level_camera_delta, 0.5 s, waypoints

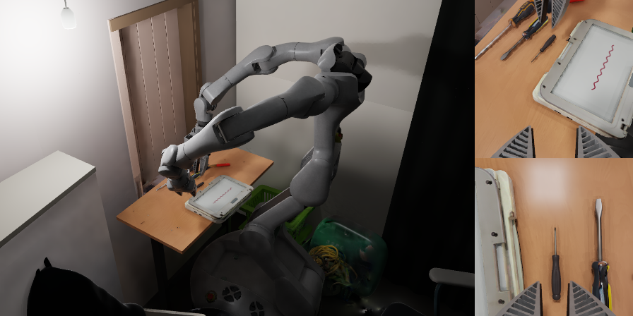R -179 1218 1669, -12 99 -12, -74 0 67, 26. L -200 1122 1390, 6 84 54, 99 0 -12, 42. Camera 1308, 0 56 83, 100 0 0

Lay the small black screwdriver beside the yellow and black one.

R500484501500500500501 L500500500500500500501
